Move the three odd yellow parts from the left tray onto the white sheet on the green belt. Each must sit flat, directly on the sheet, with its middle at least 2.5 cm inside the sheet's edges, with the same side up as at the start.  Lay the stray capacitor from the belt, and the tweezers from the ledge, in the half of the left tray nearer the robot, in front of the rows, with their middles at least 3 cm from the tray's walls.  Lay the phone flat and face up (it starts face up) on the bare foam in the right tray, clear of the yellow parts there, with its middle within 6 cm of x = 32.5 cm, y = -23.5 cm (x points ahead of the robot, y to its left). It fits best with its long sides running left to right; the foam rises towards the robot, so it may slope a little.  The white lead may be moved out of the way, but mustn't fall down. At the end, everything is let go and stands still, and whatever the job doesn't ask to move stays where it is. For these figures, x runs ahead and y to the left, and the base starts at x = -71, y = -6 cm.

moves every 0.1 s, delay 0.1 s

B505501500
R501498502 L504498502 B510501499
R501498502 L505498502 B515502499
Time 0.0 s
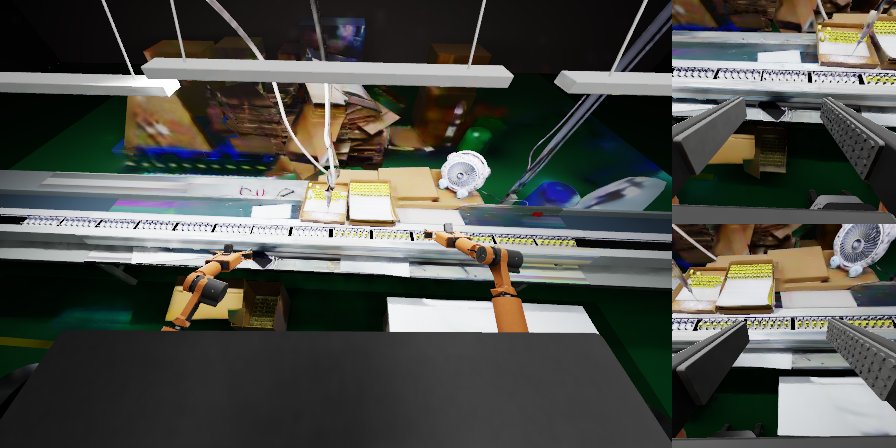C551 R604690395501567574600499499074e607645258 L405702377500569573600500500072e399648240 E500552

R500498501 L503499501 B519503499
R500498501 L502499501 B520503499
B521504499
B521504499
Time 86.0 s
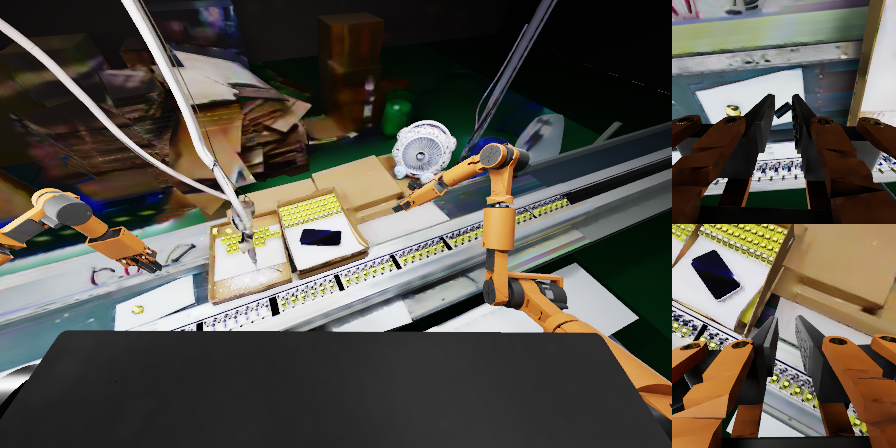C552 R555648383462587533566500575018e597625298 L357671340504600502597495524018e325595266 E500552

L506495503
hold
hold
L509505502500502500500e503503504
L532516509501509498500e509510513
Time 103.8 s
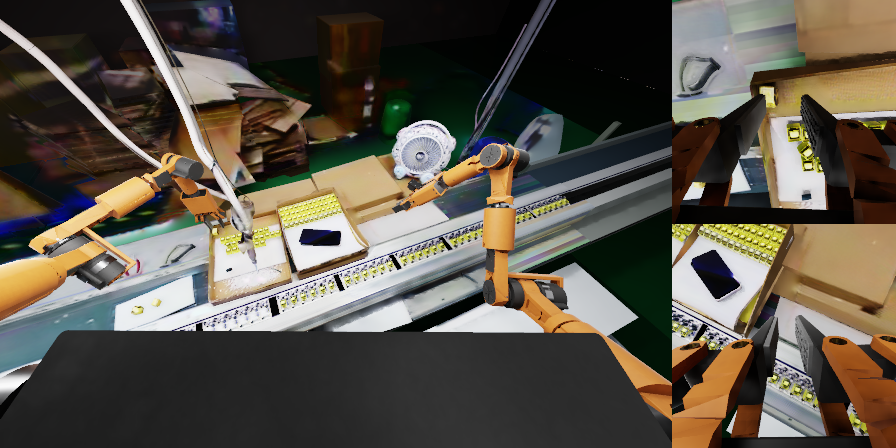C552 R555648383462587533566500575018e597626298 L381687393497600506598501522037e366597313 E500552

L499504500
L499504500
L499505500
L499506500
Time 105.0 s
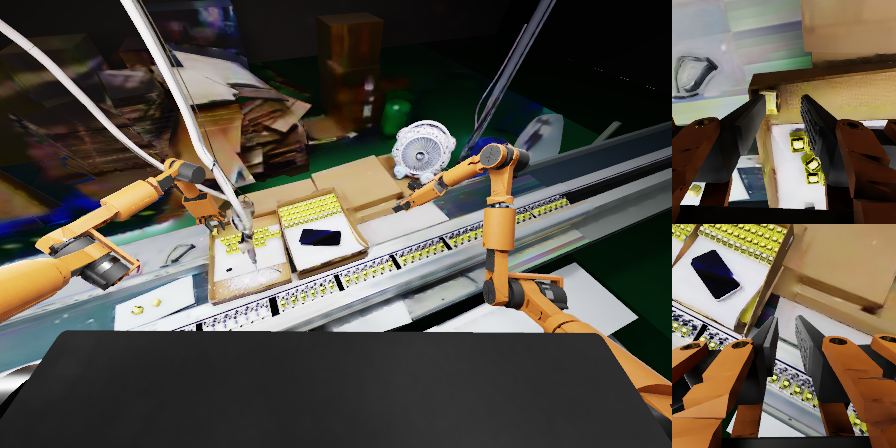C552 R555648383462587533566500575018e597626298 L380692394497600506597501522037e368598314 E500552

L500503500
L500503500
L500503501
L500503501
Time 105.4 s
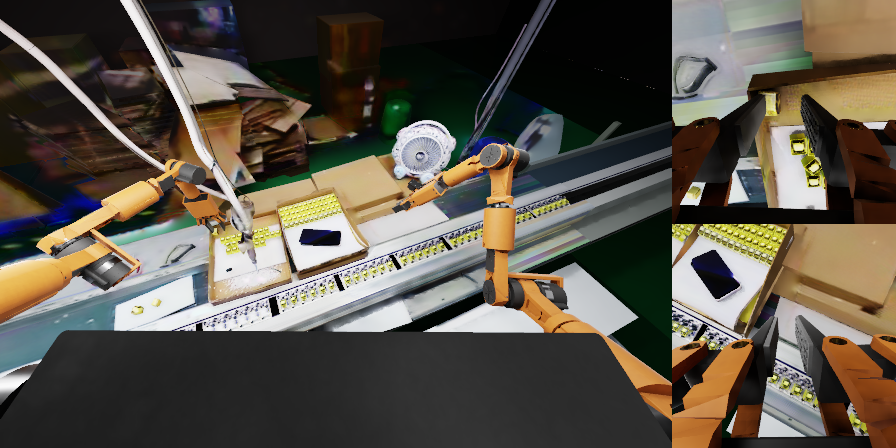C552 R555648383462587533566500575018e597626298 L380693394497600506597501522037e368598314 E500552

L500500500
L500500500
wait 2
L501501500
L503502500
L504502501
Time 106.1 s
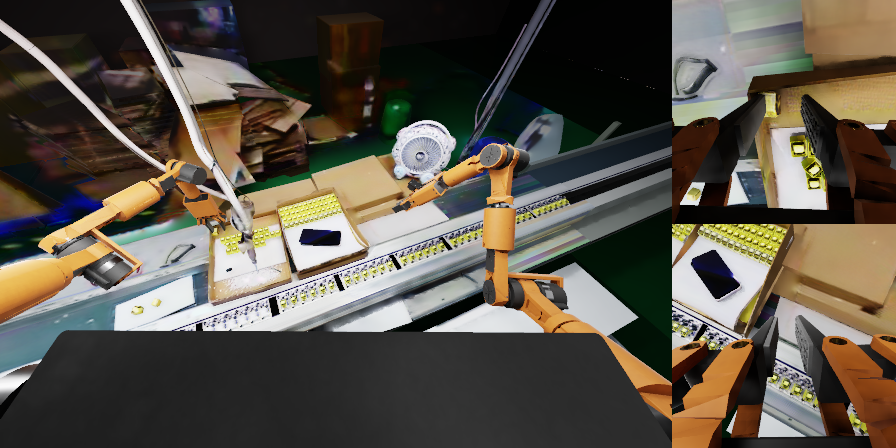C552 R555648383462587533566500575018e597626298 L380693395497600506598502522038e369599314 E500552

L506501501
L508500501
L508500501
L508501501
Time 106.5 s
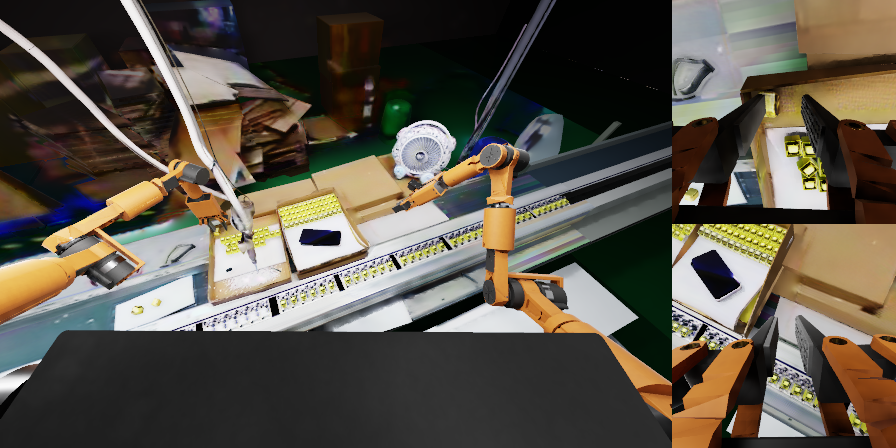C552 R555648383462587533566500575018e597626298 L383693395496600507598502522038e370599315 E500552

L508501502
L505500501
L504500500
L506501501
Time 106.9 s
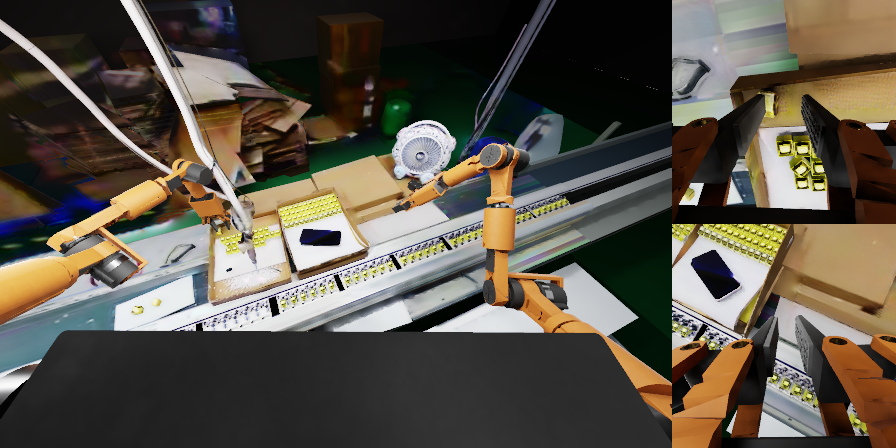C552 R555648383462587533566500575018e597626298 L385693395496600507598502522038e371599315 E500552

L506501501
L506500501
L506501500
L504501500
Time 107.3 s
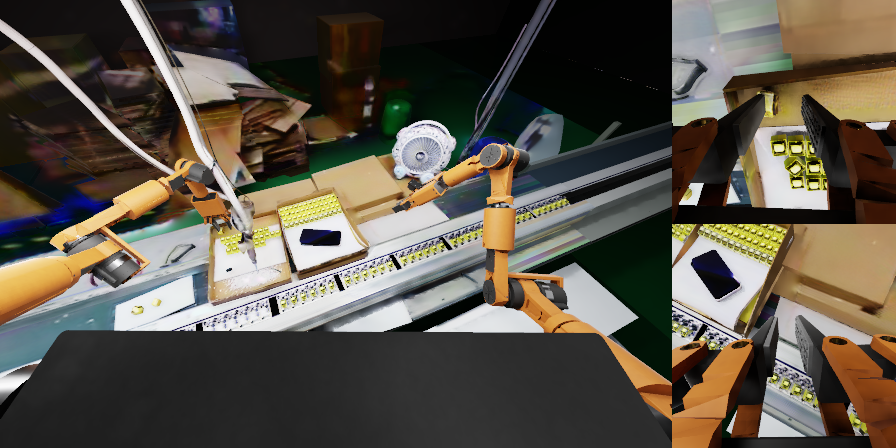C552 R555648383462587533566500575018e597626298 L387693396496600507598502522038e372599316 E500552

hold
hold
hold
L501495499
L501489499
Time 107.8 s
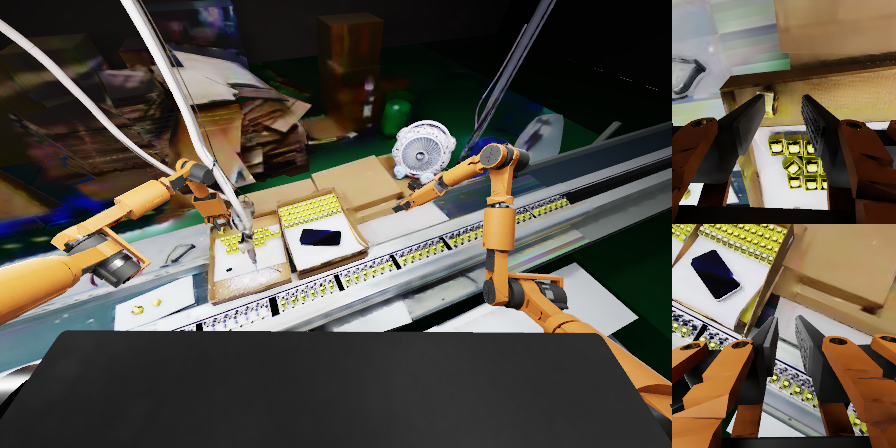C552 R555648383462587533566500575018e597626298 L387693396497600506598502522038e372599316 E500552

L497490498
L493493498
L493497499
L495499499
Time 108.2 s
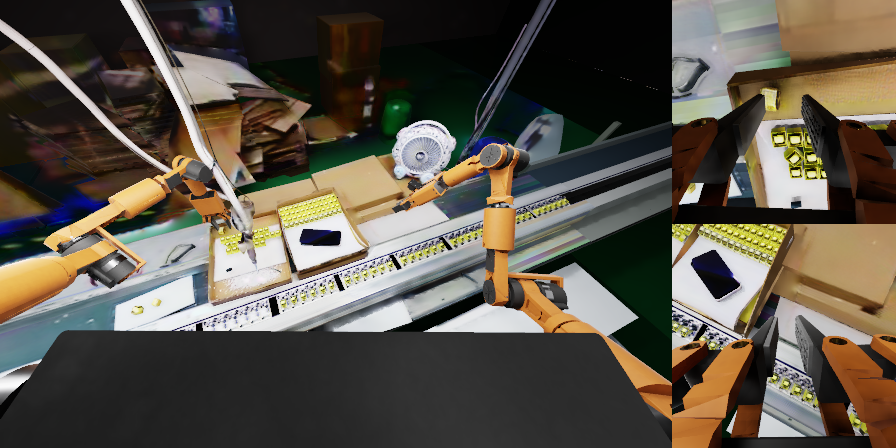C552 R555648383462587533566500575018e597626298 L386690395497600506598502521038e370598315 E500552

L495499499
L495499499
L495499499
L496500499
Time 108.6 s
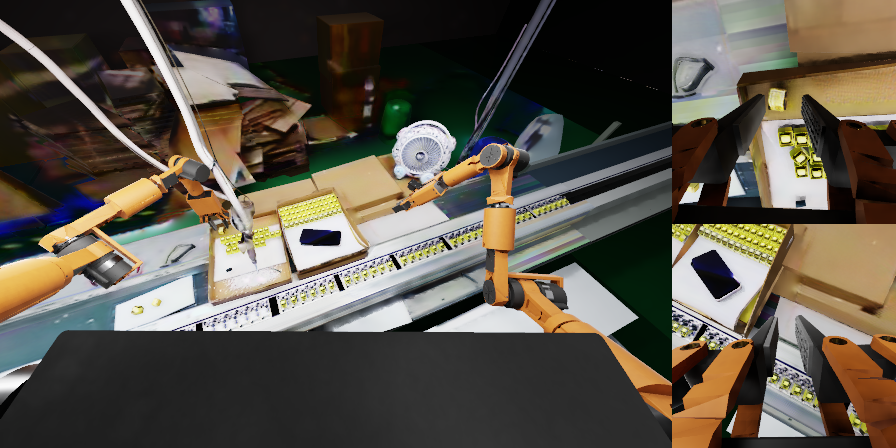C552 R555648383462587533566500575018e597626298 L384689394497600506598502522038e369598314 E500552

hold
hold
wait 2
L500502500500502499500
L499504501500504500500
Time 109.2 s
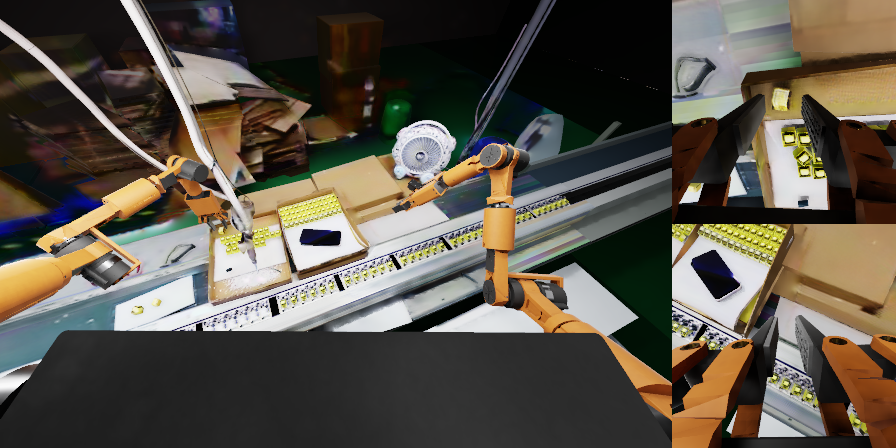C552 R555648383462587533566500575018e597626298 L384690394497600506598501520038e368598314 E500552

L499505501500504500500
L499506501
L499506500
L500504500
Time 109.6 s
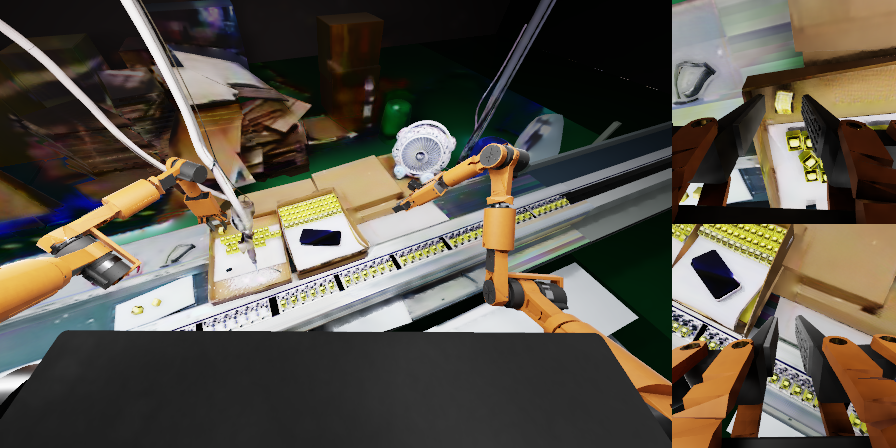C552 R555648383462587533566500575018e597626298 L382692394498600506599501517038e368598314 E500552

L500504500
L500505500
L500504500
L500504501
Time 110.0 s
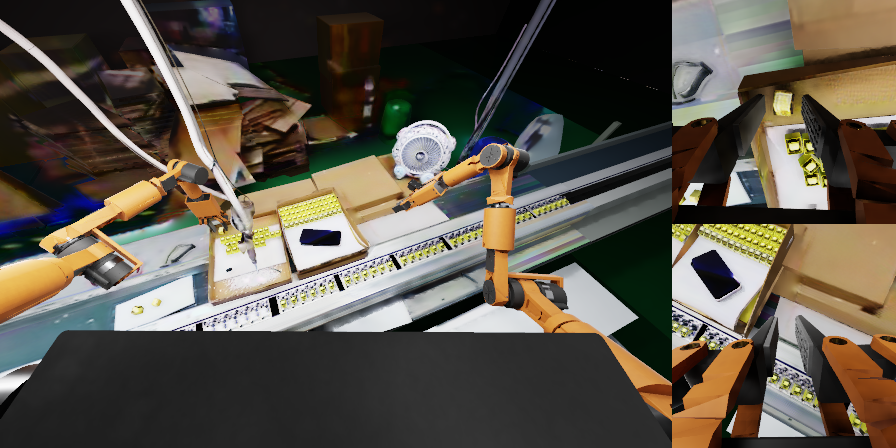C552 R555648383462587533566500575018e597626298 L382693394498600506599501517038e369599314 E500552

L500505501
L500504500
L500504500
L500505500
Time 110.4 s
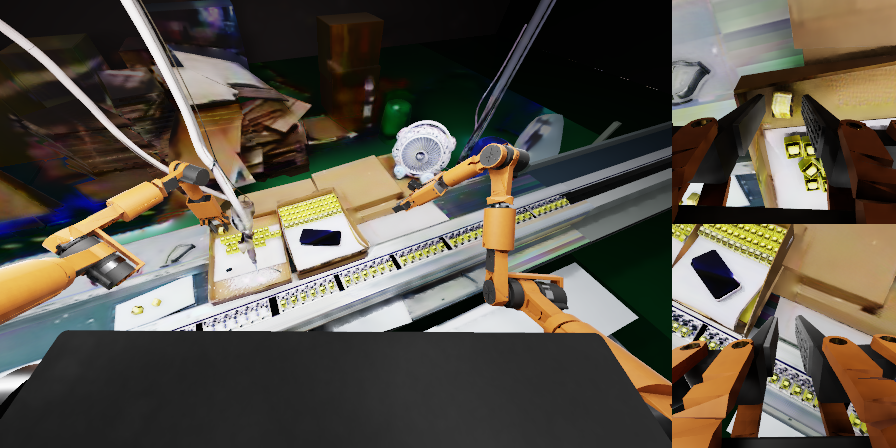C552 R555648383462587533566500575018e597626298 L382695394498600506599501517038e370599314 E500552

L500504500
hold
hold
L499500500500500500495
